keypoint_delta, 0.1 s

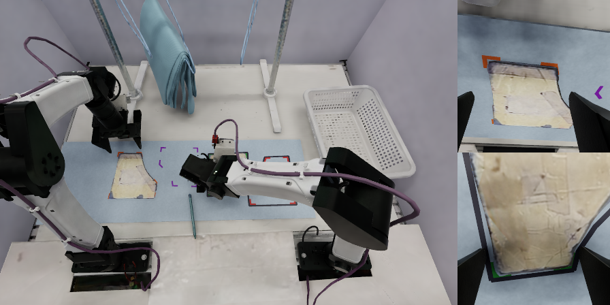R -5 672 218, 3 87 48, 100 -1 -4, 90. L -323 637 336, -1 100 2, 99 1 15, 90. Camera 692, 2 90 44, 100 -3 0

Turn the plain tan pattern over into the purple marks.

R501502500499501503508499501 L500497501505499501496500500
